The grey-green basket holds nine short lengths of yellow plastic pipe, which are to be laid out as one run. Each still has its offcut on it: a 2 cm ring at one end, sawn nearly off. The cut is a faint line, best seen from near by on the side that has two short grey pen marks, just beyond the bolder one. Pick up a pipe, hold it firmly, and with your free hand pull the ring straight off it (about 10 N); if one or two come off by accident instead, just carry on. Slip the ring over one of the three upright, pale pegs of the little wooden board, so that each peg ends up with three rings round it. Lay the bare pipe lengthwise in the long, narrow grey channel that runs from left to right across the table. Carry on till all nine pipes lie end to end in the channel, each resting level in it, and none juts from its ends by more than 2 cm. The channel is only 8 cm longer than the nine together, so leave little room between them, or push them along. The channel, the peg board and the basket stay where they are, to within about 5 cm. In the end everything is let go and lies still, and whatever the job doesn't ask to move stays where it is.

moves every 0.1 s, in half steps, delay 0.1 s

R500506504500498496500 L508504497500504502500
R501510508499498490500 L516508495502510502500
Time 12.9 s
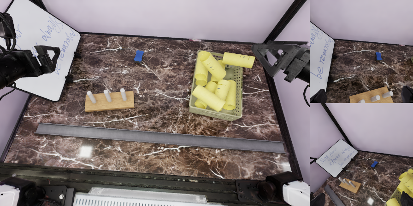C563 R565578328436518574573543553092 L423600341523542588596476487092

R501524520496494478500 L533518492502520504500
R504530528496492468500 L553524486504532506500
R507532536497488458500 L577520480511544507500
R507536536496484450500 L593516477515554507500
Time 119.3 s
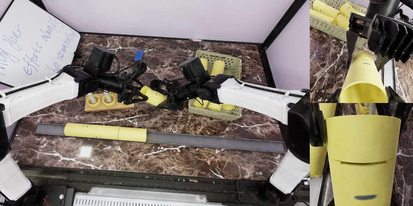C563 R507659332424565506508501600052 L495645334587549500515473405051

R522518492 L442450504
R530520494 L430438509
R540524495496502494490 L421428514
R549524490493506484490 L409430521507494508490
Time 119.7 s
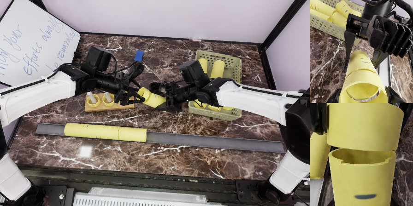C563 R508662331424564504507501600052 L488643334586550498516470406051

R535500485499502484490 L427430511509498509490
R522478468502500476490 L436444501507502520490
R520464450503500466490 L432460497506502530490
R519458436505498454490 L418476502505498542490
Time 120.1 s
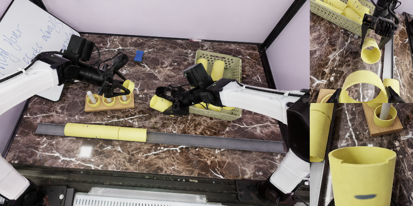C563 R514666327432573502509506599052 L478638337582557500520472406051

R519454430506498447490 L402490509506494550490
R523464436506500445490 L398508507504494556490
R533478435504504442490 L398522503500494560490
R536498437502506442490 L398536505498494560490
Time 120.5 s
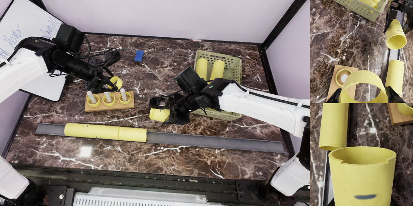C563 R515663315451587499505504600052 L465637340567574505528481406051

R532506440502508444490 L398548507498494560490
R523502460505508458490 L420540506497496546490
R512512471503508466490 L422538508499496544490
R503520480504508472490 L431530511501496540490
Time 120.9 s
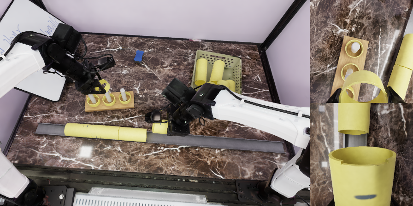C563 R518664305471596498505503600052 L453644340547588505534487407051

R493522482504508476490 L433528515503494538490
R485516487505506482490 L437524515502494534490
R484506495505506490490 L445520514502496530490
R484498505506506494490 L453516511502496526490
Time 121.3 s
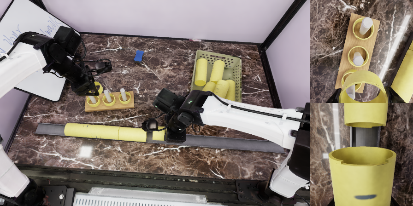C563 R517669301480598497505504600052 L445649342533594506537493408051

R486496507506506498490 L461512509502496522490
R484494507506506498490 L466510506501498518490
R484494505506504498490 L470504504501498516490
R486494505506504498490 L472506502499498514490
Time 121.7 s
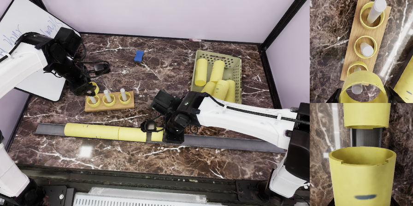C563 R516670301482598498507504600052 L442651343525596508538498408051

R486492507506502500490 L472508502499498514490
R489490509506502500490 L472510502497496514490
R491490509506502500490 L474510500497496512490
R491490509506502500490 L478506498497498510490
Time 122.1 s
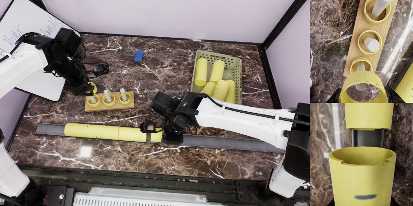C563 R516670301482598498507504600052 L439652344520598508539500408051

R491490509506502500490 L484502497498498506490
R491490509506502500490 L486500497498498506490
R494494504 L488500495
L488500495
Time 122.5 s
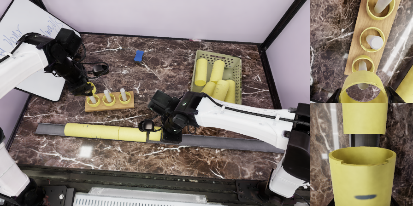C563 R514669302481598501507501600052 L439652344519598509539501408051

R504502500 L490500495
R504502500 L492500495
L492500495
L496498496
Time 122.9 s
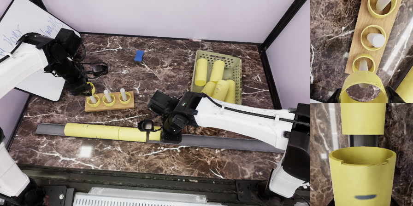C563 R515669302482598501508501600052 L438652344518598509540501408051

hold
hold
hold
hold
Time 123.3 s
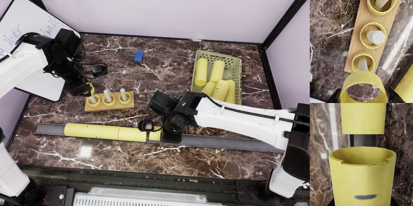C563 R515669302482598501508501600052 L437653344517598508540500408051

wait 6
R500506500 L502504502
R498510500 L502508500
R494522500 L502524500
R490534501 L502540498
R484542501500502502490 L502560498
R480546501 L504572500
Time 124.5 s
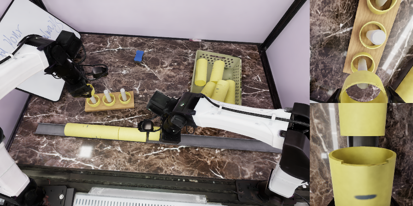C563 R514672302482598500508501600052 L437656343517598507540500408051

R470538500 L504572504
R462530497 L507570508
R448518498 L505558510
R428500505 L505548510
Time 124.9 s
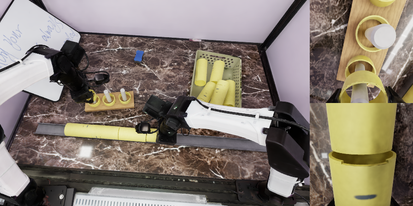C563 R510678302484599499508502600052 L437665342517598507540500408051

R418490508502502506490 L504534506
R418490506 L504526504
R422494502 L502522500
R426496501 L500520498
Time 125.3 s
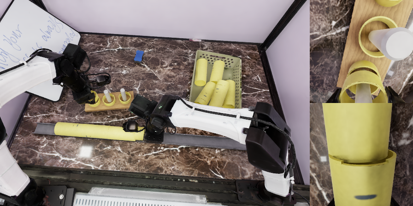C563 R497677304481598501508501600052 L438667344517598509540501408051

R430498499 L500520496
R432498499 L500520494
R444500496 L500520494496500500522
R452502496 L500518494496500500522
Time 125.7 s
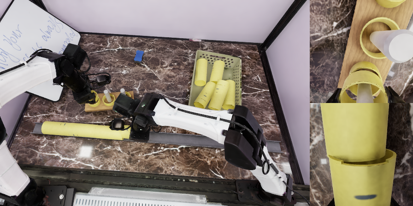C563 R485677306480598501508501600052 L437668344517598509540501408051

R471506492 L502508498498500500521
R485508493 L502496498
R497508492 L502482500
R500506494 L500474500
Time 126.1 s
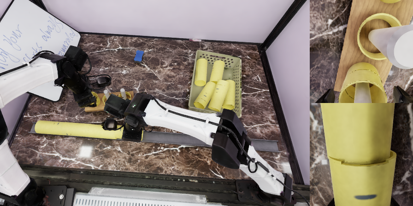C563 R482678305481598500509501600052 L437670343517598508540500408072

R500502494 L500462500
R498502496 L500452502
R500502496 L502440506
R498502496 L503432508
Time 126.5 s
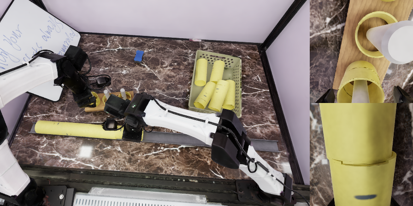C563 R482678305482598500509501600052 L437668343516598506540499408072

R498502496500500500514 L502430506
R498502496500500500513 L500428504
R498490496500500500512 L500426502
R500480496 L500422502
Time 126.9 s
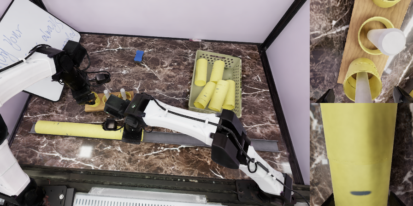C563 R481678305482598500509501600064 L437663343516599506540499408072

R500450500502504502500 L510420497507500491500
R500422502502508502500 L518418493509500487500
R500426502502506502500 L518426493509500487500
R513418507500514504500 L535422489514502475500
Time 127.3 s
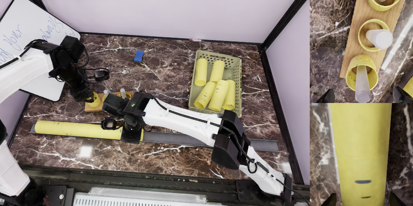C563 R480671305480598502511501599064 L438658343517598506540499408072

R531422510498522500500 L553418486518502467500
R535430509498522500500 L553424486518502467500
R546416529500532506500 L567426479519504460500
R557404542503540510500 L578430476519506455500
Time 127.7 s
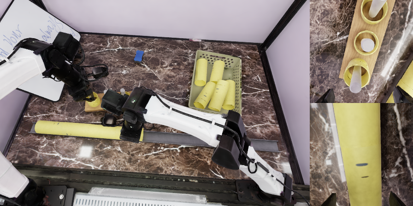C563 R483668304483599501519503598064 L442651341528595512540500408072

R555414544503536510500 L571440479517506459500
R564428555505540510500 L575434480519506455500
R570450557503542508500 L579428484523504452500
R570468547500538504500 L575430482521504454500
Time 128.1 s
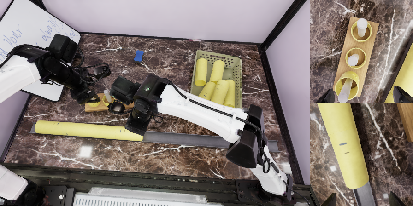C563 R492659310481598504536503593064 L449648337543589516539498408072

R568462555503540508500 L581424482523506452507
R567454563505542510500 L583418484524506450507
R562456556505538510500 L575426486523506452500
R567454559505540510500 L579422484522506450507
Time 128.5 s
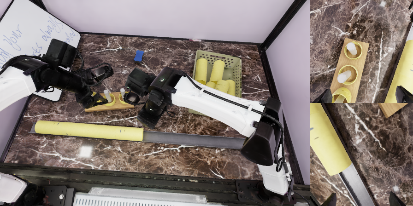C563 R502657317483598506553505585064 L458643334557579521537498407078

R572456557505542510500 L581416484524506448507
R568462549505538508500 L575420484523506452500
R572460553505540508500 L573416483523508452505
R572458557505542508500 L571414487523508452505
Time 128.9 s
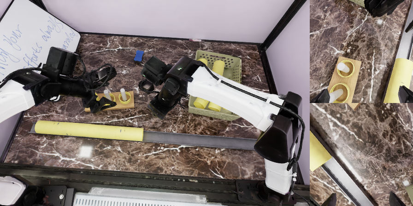C563 R512654323483598509568506573064 L466639331570567526536497407086

R568462549505538508500 L561422487521506456500
R574464553504540506500 L553426488519506462500
R580464552502540506500 L545428491520506468500
R571464545502536506500 L538432493518506473500
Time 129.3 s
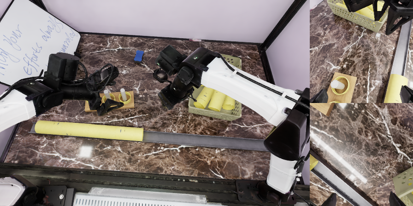C563 R521652331483598512580507559064 L472636329578555528536497407089

R578464546502540504500 L527440492514506479500
R581466544500540504500 L520448493513506483500
R577468536500536502500 L516452493511506485500
R583466540500538502500 L513456491511506487500
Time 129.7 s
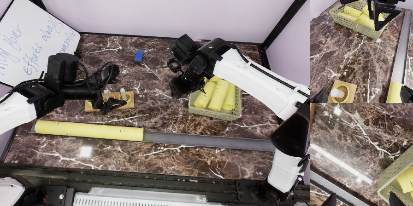C563 R531649338484598514590509543064 L474634330580551530536498407089

R587464542500540502500 L513458489509506487500
R577462536502538502500 L511462489509506489500
R579456542504540504505 L510474493506504494500
R580450546504540504505 L504490498
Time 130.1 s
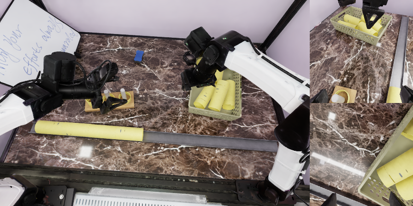C563 R542650344488598514596509525065 L476628329584545530533500406089

R573448545506536506500
R578448548506540504500 L500506502
R581458544502540502500 L500506502
R573464539500536502500 L500506502
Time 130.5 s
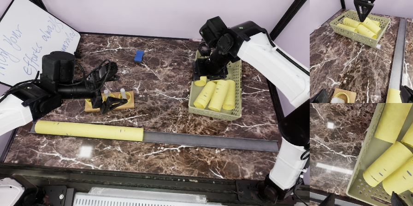C563 R554643352488597519599511505068 L476628328584545530533500406089

R577472542500538500500 L500504502
R579488540496538498500 L500504502
R575494539494538498500 L500504502
R556496526494526498500 L498504502
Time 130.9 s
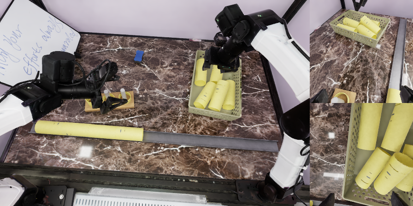C563 R563640359490597520598513487068 L476628328584545530533500406089

R549492518496524498505 L498504502
R543492515496520498505 L498504502
R543490517498520498500 L498504502
R539492517498518498500 L498504502
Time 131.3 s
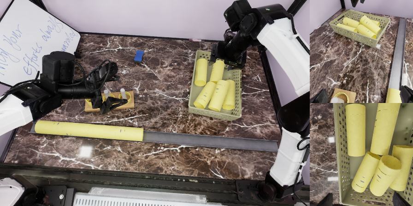C563 R567639362491598520597513478073 L476628328584545529533500406089

R541496515498516498500 L500502504
R535496511498514498500
R533496510498512498500
R531494510498512498500 L498496504
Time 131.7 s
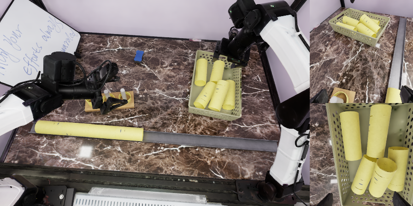C563 R570639363492598520595513473073 L476629328584546529533499406089

R531494512498512498500 L500494502
R531496512498512498500 L500494502
R527498506498508496500 L500494502
R522500502498506496500 L500494502
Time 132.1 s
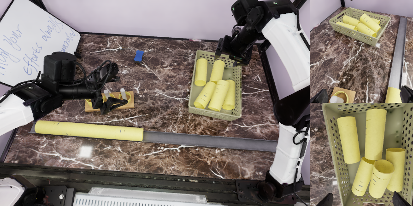C563 R572638365493598520594513469073 L476629328584546529533499406089

R518498501 L500494502
R518498503 L500494502
R516498503 L500496502
R518498503
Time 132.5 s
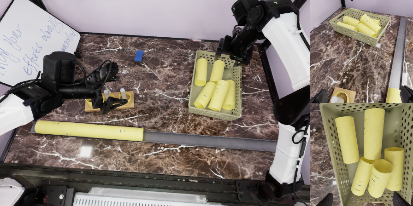C563 R573638364493598519594513469073 L476629329584546529533500406089

R516498503
R512498503
R506500502
hold
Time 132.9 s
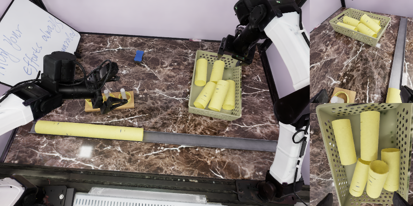C563 R575638365495598519594512467073 L476629329584546529533500406089

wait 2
R500514506
R503528512
R510554525
R515580535
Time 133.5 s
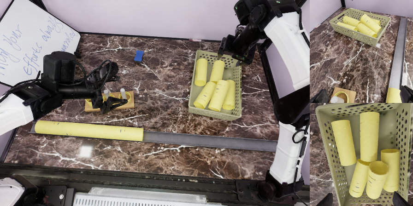C563 R575639366495598519594511467073 L476629329584546529533500406089

R517582539
R515586545
R511584547506496502500
R512588549506496502500
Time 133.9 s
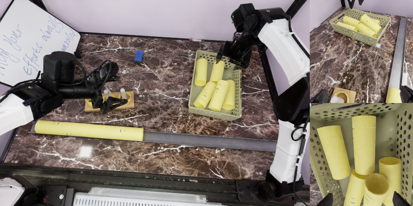C563 R579652370496598517593510465073 L476629329584546529533500406089

R507568538506496502500
R505570540506496504500
R502570534506494504500
R502564532504494504500
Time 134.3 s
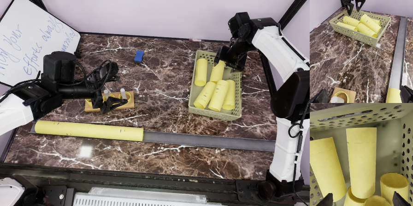C563 R581663376496598519593510465073 L476629329584546529533500406089

R500568524502494502500
R495562520
R493552515502496504500
R493536511502496504500
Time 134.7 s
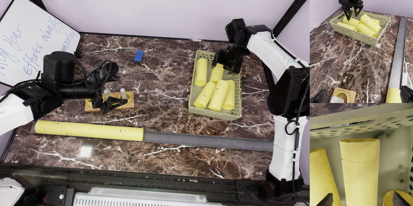C563 R581670378496598519593510466073 L476629329584546529533500406089

R492534507
R492532507
R494534502
R494536502
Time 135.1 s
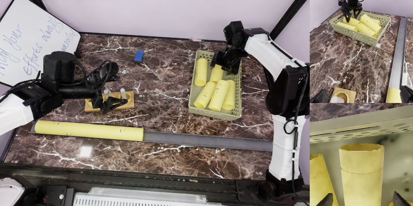C563 R581673380496598520593511466073 L476629329584546529533500406089

R494534498
R494532500
R494532500
R494528500
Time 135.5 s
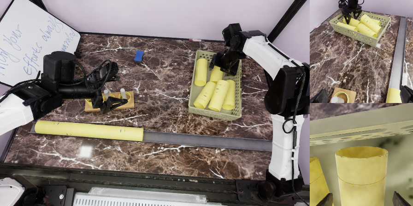C563 R581676381496598520593511466073 L476628329584546530533500406089

R494524498
R494518494
R496514494
R496516494
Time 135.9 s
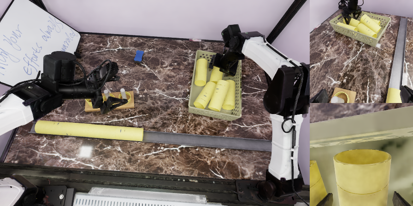C563 R581678381496598520593511466073 L476628329584546530533500406089

R494510494
R494502500
R496500500
hold
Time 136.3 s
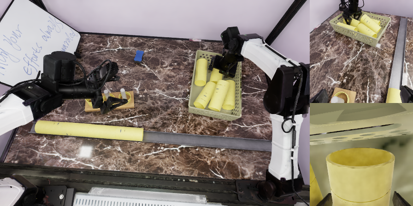C563 R581679380495598519594511467073 L476628329584546530533500406089

hold
hold
R500496500
R500496500
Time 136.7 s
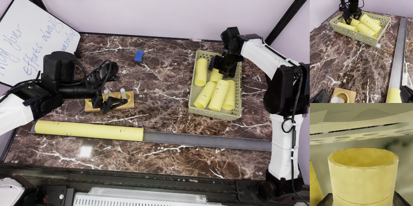C563 R580679380495598519594511467073 L476628329584546530533500406089

R500496500
R500496500
R500496500
R500496500500500500460
R500496500500500500460
R500496500500500500460
R502496500500500500460
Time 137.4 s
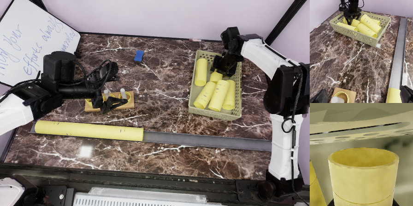C563 R580679380495598519594511467052 L476628329584546530533500406089

R502496500500500500460
R502496500500500500460
R500488500
R500480500
R500458500
R500436502502498500490
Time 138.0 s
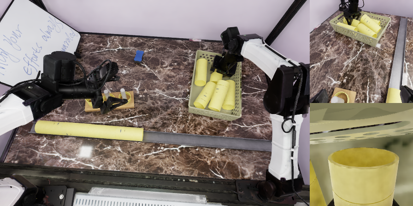C563 R580678379495598518594511467052 L476628329584546530533500406089

R501410508508492501490
R501394508510486503490
R500396504510484503490
R496382500514478505490
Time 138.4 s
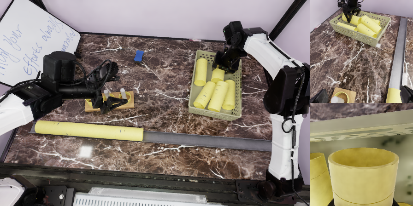C563 R581670380494598519595512471052 L476628329584546530533500406089

R490374497517474507490
R486376495517472507490
R473376490521466509490
R462382481521462509490
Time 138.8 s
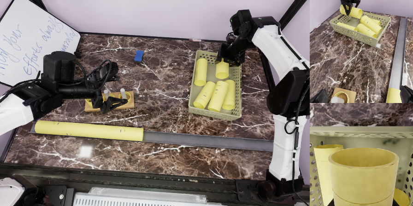C563 R579657381489597523597515483052 L476628329584546530533500406089

R462402477519466507490
R450412470519464509490
R435424463521460509490
R433442463517462509490
